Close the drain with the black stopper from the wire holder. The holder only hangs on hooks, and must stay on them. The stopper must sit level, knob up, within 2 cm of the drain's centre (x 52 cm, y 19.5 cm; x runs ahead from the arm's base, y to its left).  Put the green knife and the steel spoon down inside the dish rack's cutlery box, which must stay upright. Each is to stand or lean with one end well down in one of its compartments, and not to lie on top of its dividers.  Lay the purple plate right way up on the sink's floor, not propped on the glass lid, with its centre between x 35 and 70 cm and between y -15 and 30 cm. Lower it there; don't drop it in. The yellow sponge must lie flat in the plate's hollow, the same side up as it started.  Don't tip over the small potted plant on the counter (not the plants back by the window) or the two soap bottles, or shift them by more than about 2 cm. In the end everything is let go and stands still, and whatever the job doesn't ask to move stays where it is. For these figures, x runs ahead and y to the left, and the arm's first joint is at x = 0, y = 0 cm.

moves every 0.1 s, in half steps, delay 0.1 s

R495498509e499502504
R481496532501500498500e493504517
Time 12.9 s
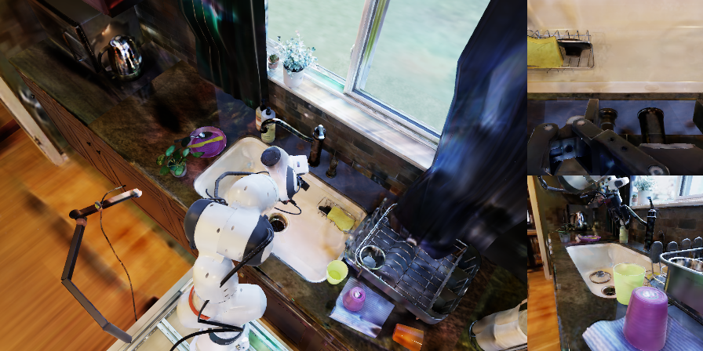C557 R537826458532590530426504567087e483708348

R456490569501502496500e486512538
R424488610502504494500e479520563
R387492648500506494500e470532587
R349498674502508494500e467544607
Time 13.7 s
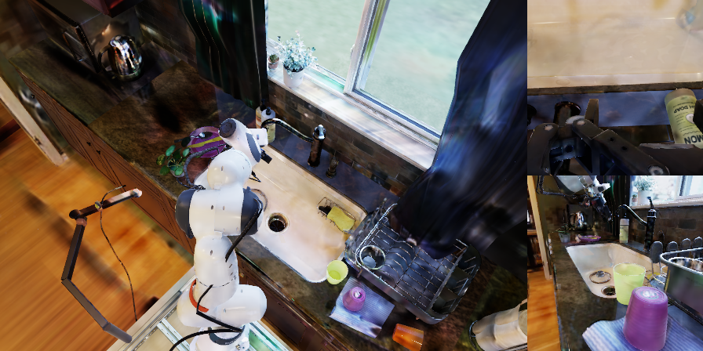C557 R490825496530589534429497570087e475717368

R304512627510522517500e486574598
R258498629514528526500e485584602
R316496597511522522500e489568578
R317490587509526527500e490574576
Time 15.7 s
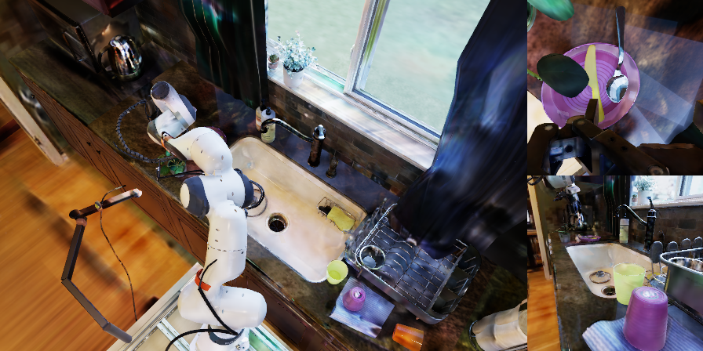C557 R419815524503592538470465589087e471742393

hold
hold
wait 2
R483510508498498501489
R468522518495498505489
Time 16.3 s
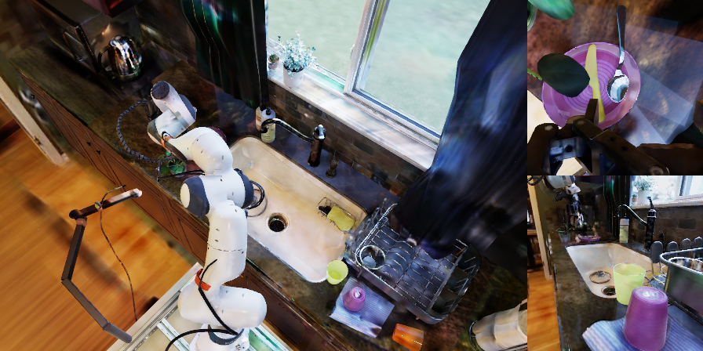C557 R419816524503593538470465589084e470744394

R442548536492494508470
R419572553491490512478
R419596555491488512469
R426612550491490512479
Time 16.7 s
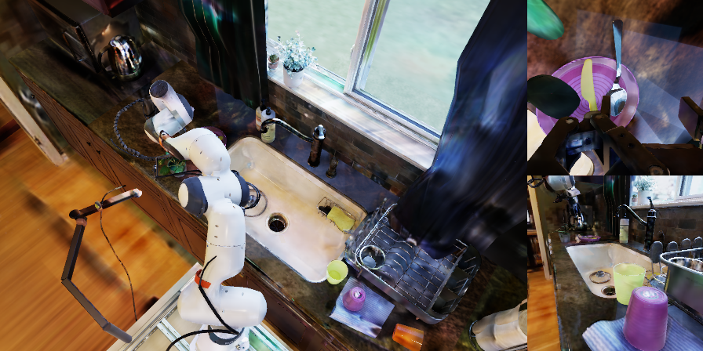C557 R412823528500594534470467590057e466754398

R448600538493492511485
R467578528498494508494
R480540519500494506500
R486510513501494502500
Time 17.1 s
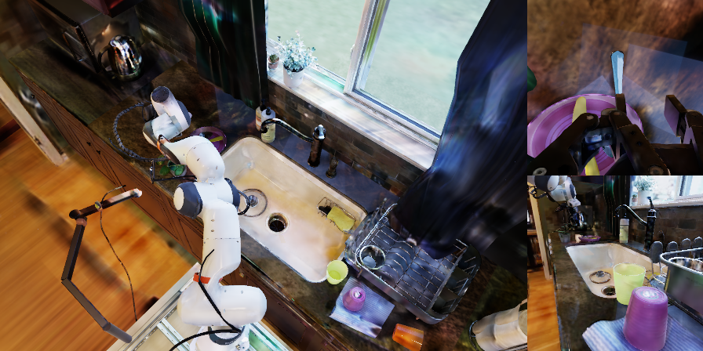C557 R407838532496595530470470591041e460768402

R485492510503494503500
R484486506501494502500
R482490504501494502500
R484494500501494502500
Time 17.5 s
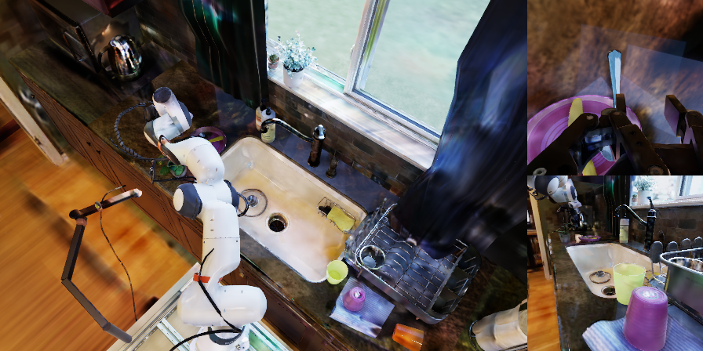C557 R407837533495595531470469590041e458770403

R486498498
R494500500
hold
R501498504
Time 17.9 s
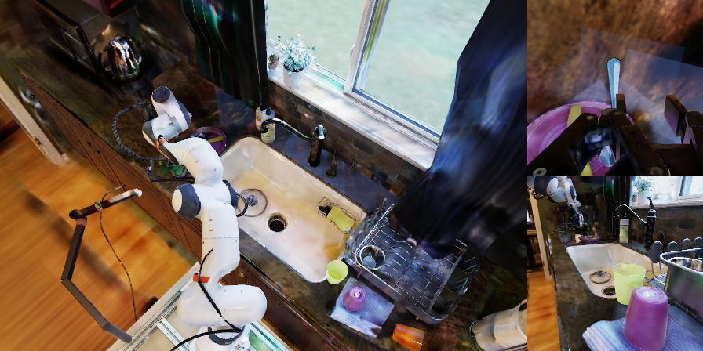C557 R405838533494595531469469590041e458771403

R501498504
hold
hold
hold
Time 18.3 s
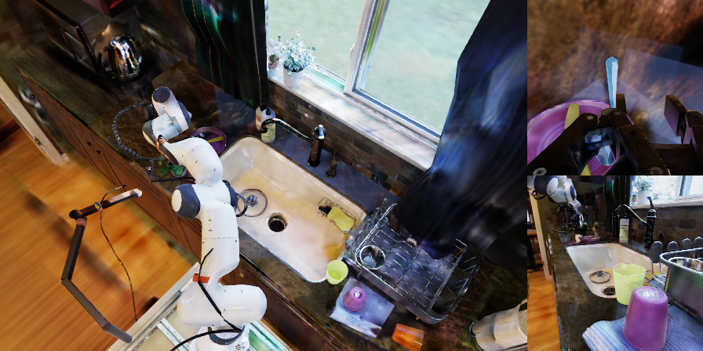C557 R405837533494595532469468589041e458771403

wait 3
R502520494
R502540492
R501572488498500501500
R502596486
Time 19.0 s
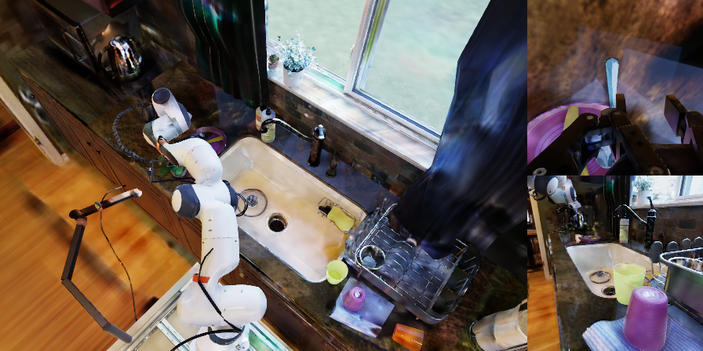C557 R405841533494595532467468589041e458772403

R502596492
R502588499
R501562504
R500542506
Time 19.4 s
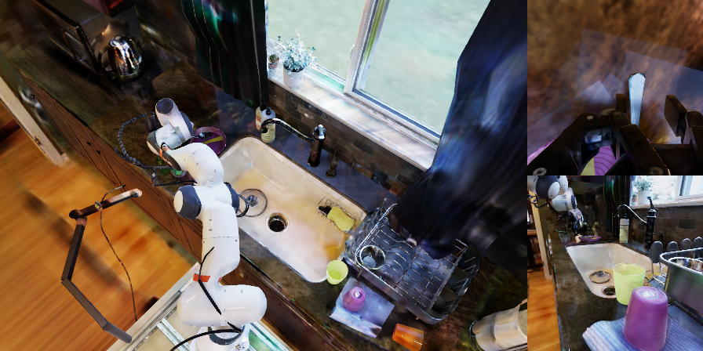C557 R405855531493595530467470589041e459776404

R499528510
R499522510
R499516510
R499512510
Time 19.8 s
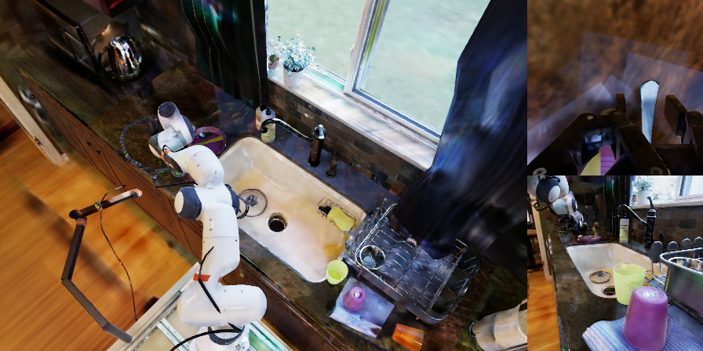C557 R405858531493595530468470590041e458778404

R499506510
R500506508
R500506508
R500506508
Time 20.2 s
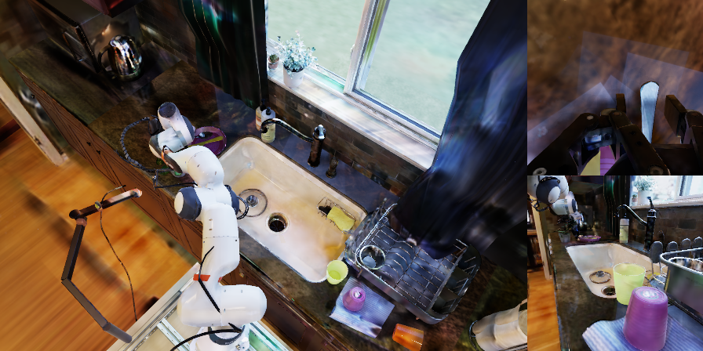C557 R405858532492595530468469590041e458779404

R500506506
R501506504
R501506502
R502506501
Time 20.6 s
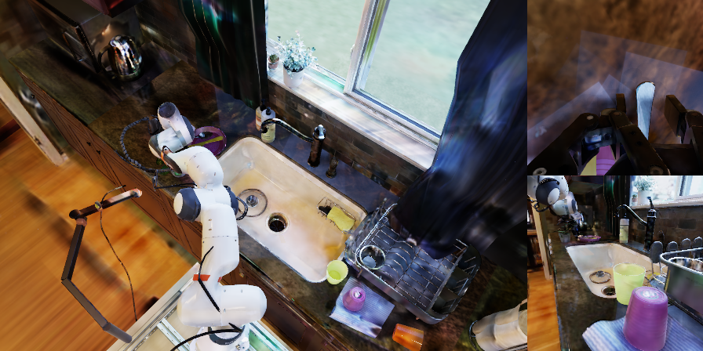C557 R405858533493595531468468589041e457780404

R502508499
R502508499
R501508496
R501508496
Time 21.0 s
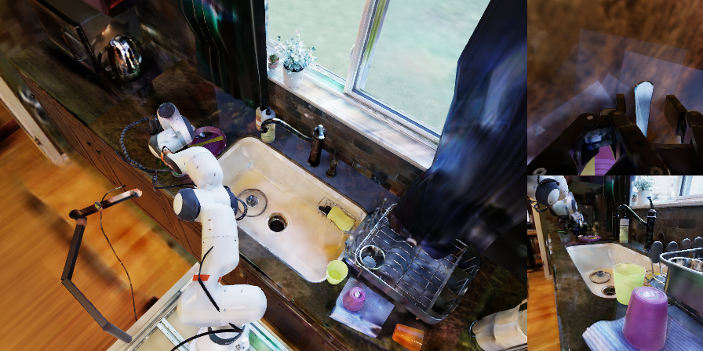C557 R405858533493595532468468589041e457780404

R501508496
R501502496498500501460
R499498498498500501460
R499498498498500501462
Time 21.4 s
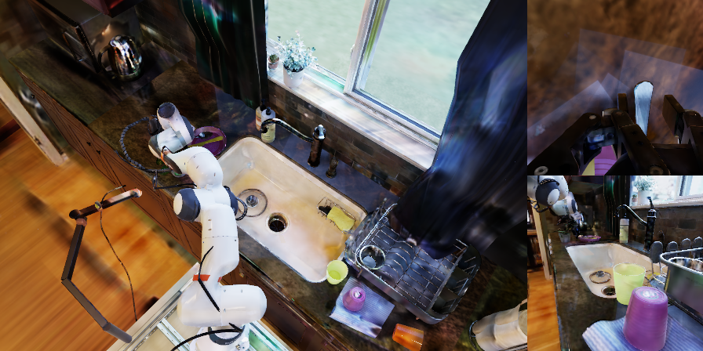C557 R405858533493595532468468589029e457780404

R499496496498500501471
R499494496498500501479
R497492495498498501485
R497492495498498501485
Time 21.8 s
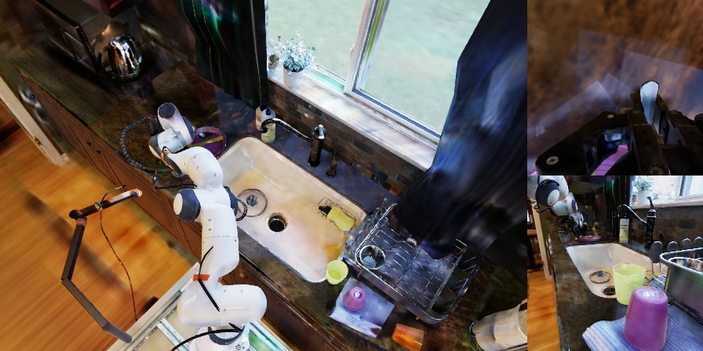C557 R405858533493595532469468589014e457781404

R497492495498498501485
R499494496
R501494496
R503494497
R505494497
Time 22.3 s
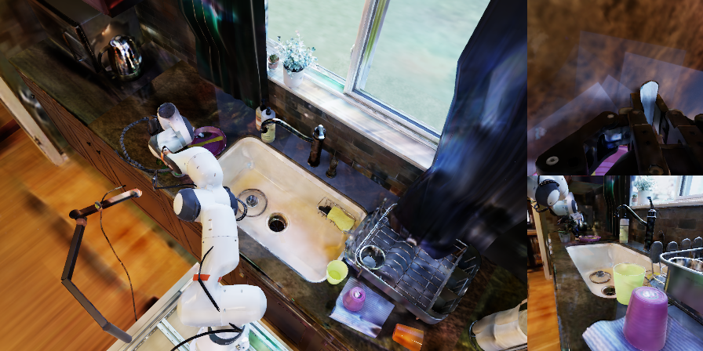C557 R404858533492595531469468590014e457781404

R504496499
R502496499
hold
hold
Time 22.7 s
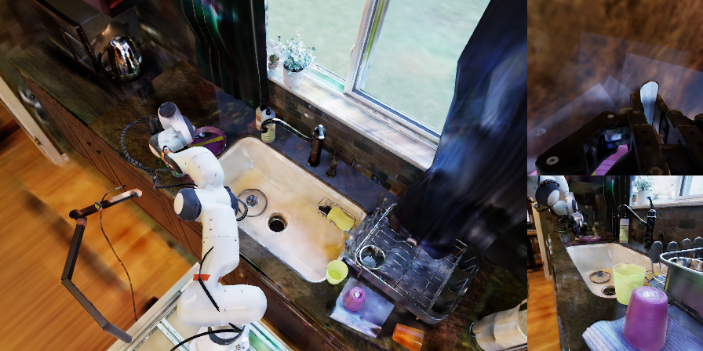C557 R405858533492595531468469589014e457781404

hold
hold
hold
hold
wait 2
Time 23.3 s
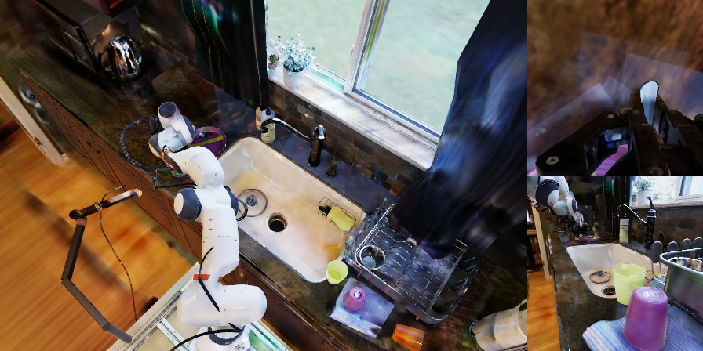C557 R405858533492595531468469589014e457780404

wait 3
R500480500
R500460500
R500424500
R498396499
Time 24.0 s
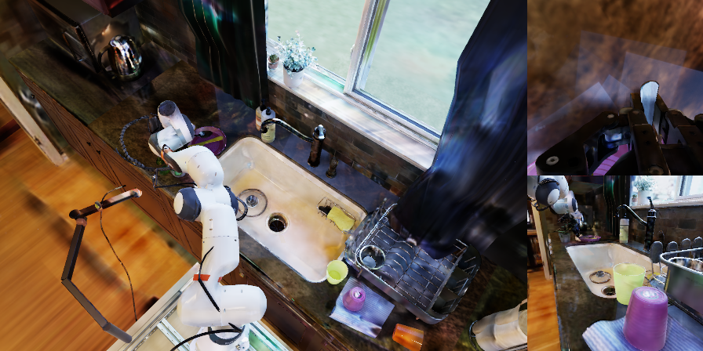C557 R405854533493595531468468589014e457778403

R504378495
R511372491
R539378471
R566388454
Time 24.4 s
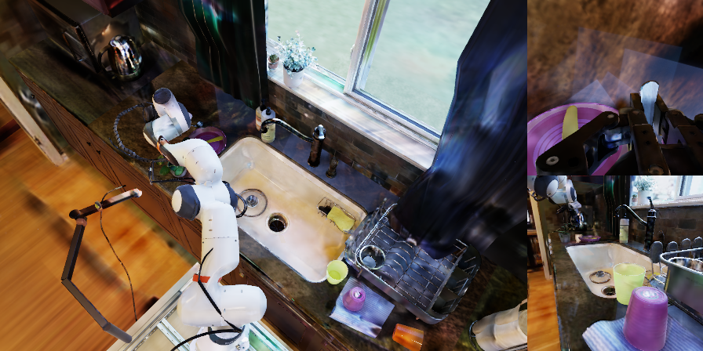C557 R406834534493594532468467589014e460768402

R602404424496498501490
R627416398494496500490
R633432368490490499490
R626460335484484498490
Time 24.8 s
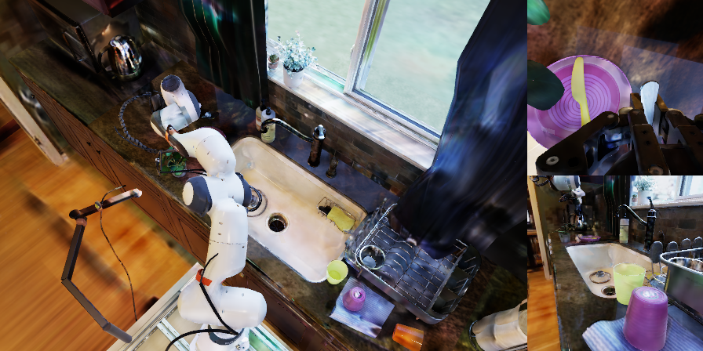C557 R423814529492594533469467589014e474749396

R609494306476476496490
R596512294474472495490
R596508298476470496490
R606486315481472495490
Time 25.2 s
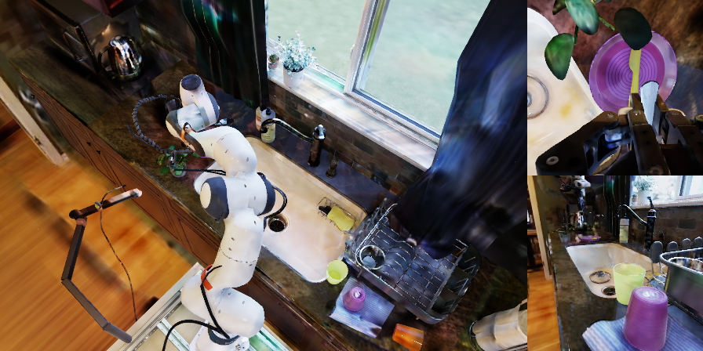C557 R441811501490598517455480587014e490728379

R617468329481470495490
R623458339479468492490
R626452348475464491490
R628448359473462493490
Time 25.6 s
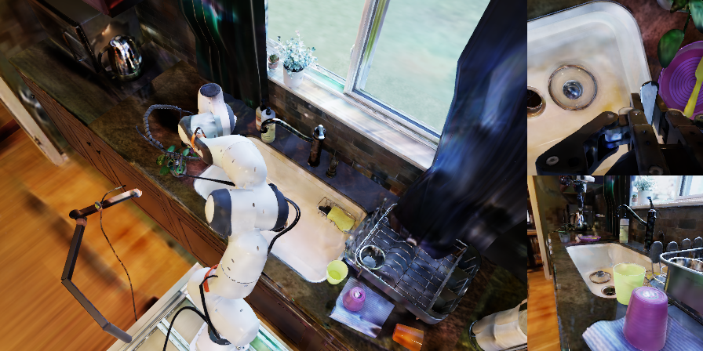C557 R457808480490599503442492581014e494718365

R629442369471458492490
R628438379471454494490
R630436388470450496490
R630434397468448495490
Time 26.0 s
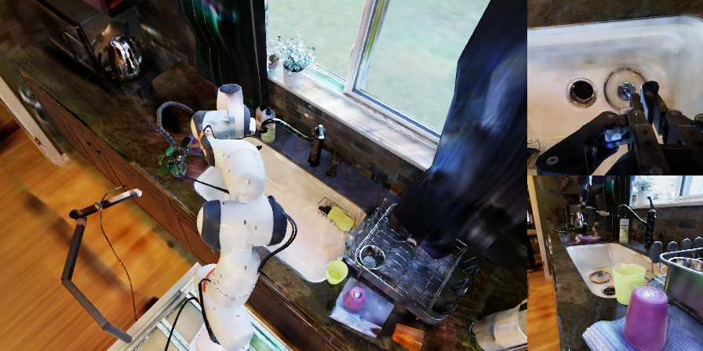C557 R478802458497598481426510566014e491712354

R632430405466446497490
R631426414466446497490
R639426422466444495490
R644428427466442495490
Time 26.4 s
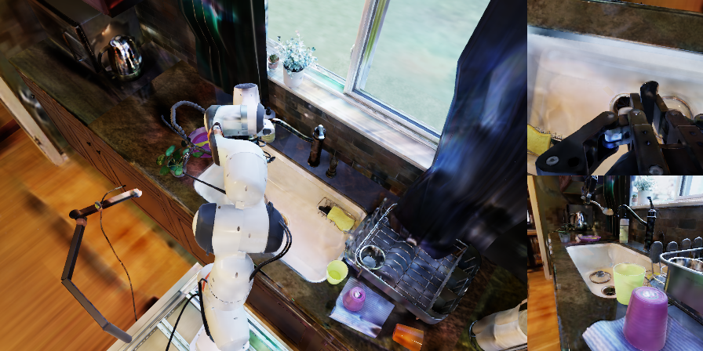C557 R498794440507591460411524540014e490710350

R646430428466442495490
R646430430466442495490
R648430428464442494490
R649430426464442494490
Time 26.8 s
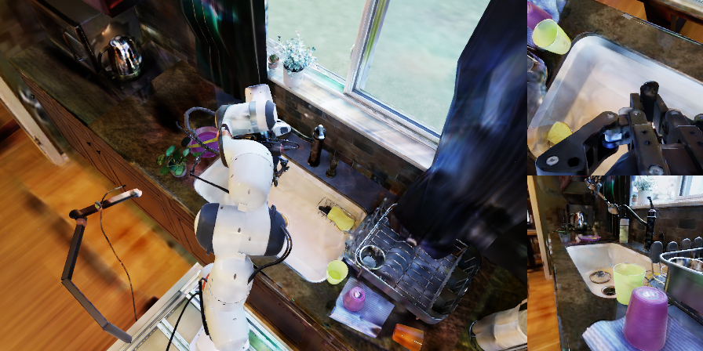C557 R521786425524579443405531503014e490709348

R653434424465442492490
R658438416463442492490
R662442414463442490490
R666446417466442489490
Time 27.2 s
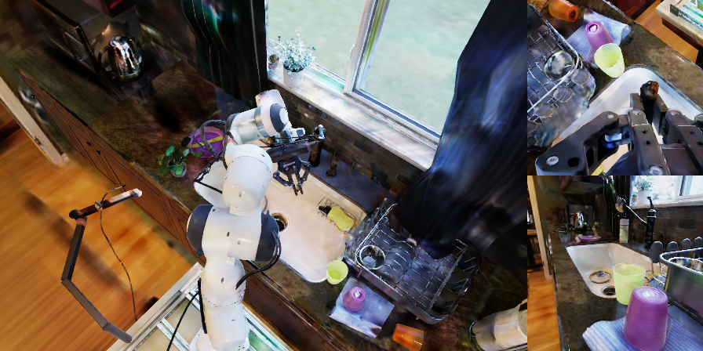C557 R544778411540566436408529472014e483707345

R669452420468444487490
R671454420470446488490
R672460423472448490490
R671466426474450491490
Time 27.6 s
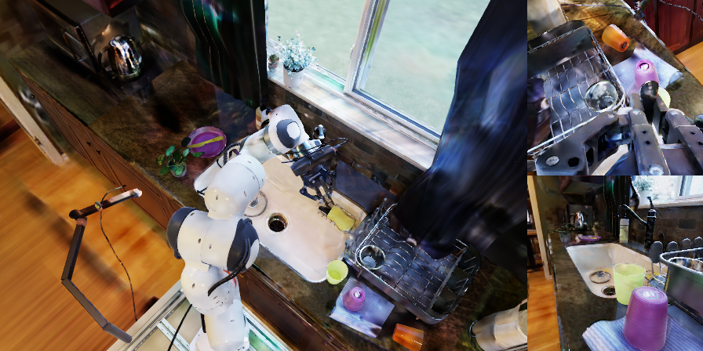C557 R569773397556553437418524448014e473706340

R672472433475452491490
R672478439477454494490
R672486447479458494490
R675490452483460495490
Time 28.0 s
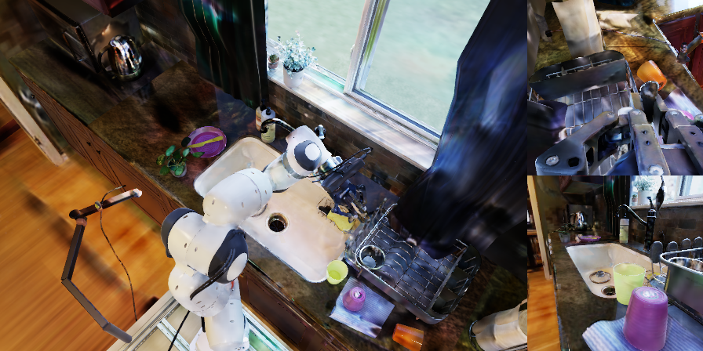C557 R591771384567544440428519433014e471705338

R677498459485464496490
R680504464486466498490
R685512469487468501490
R689516475489468501490
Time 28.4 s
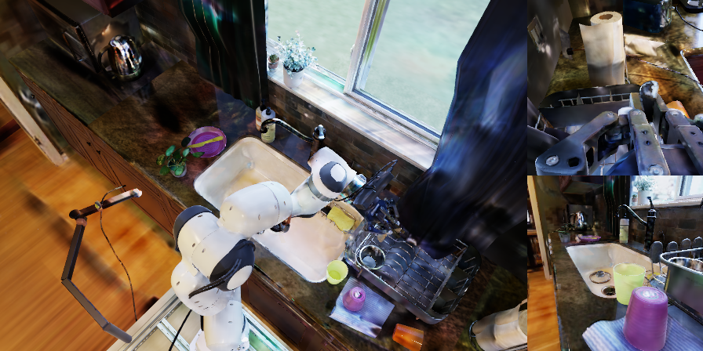C557 R617770370576535445438511422014e480706336

R695514478491468502490
R699514478491468502490
R701514478492470500490
R703514477492470500490
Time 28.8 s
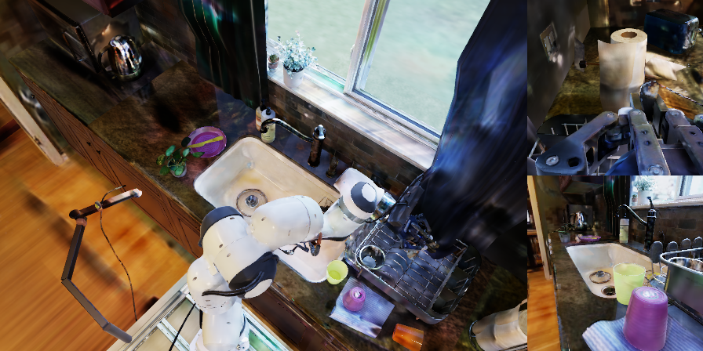C557 R639771361581530450446506416014e493707334

R703518479492470500490
R701522478493470502490
R682532485496476501490
R662540490498478501490
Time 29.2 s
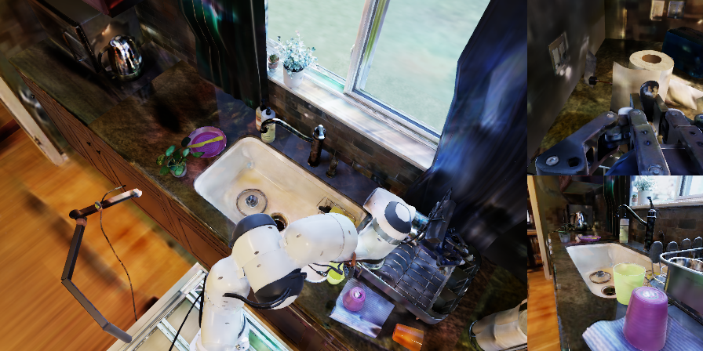C557 R663772351586527456454500411014e509712331

R627542506501482502490
R599540517504486501490
R570526525504488501490
R547514532504488499490
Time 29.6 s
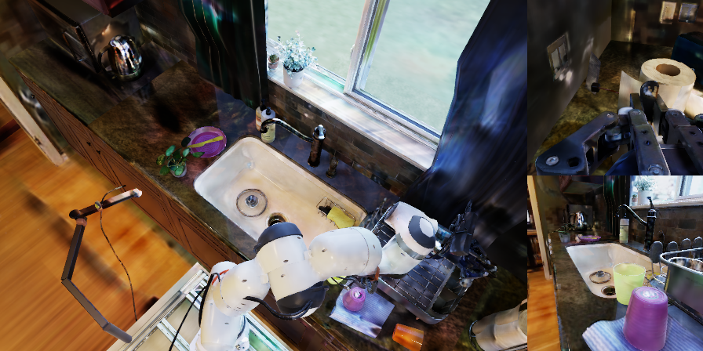C557 R677777346586527457456498410014e520718329

R534508534504488501490
R526506534504488501490
R522506535504488501490
R520508534506488502490
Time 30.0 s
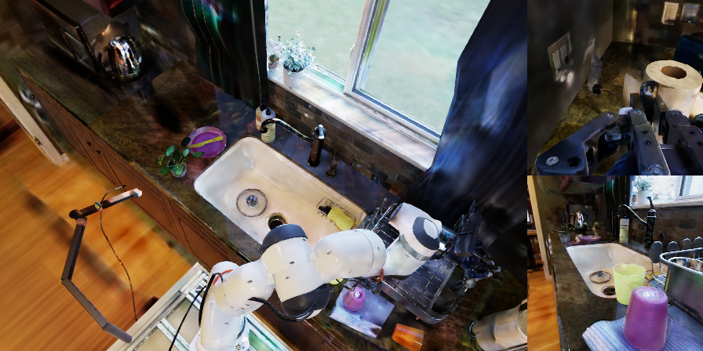C557 R678777347587527458457498410014e523720329

R517508528504490501490
R514506518502494501490
R508504508
R503502505
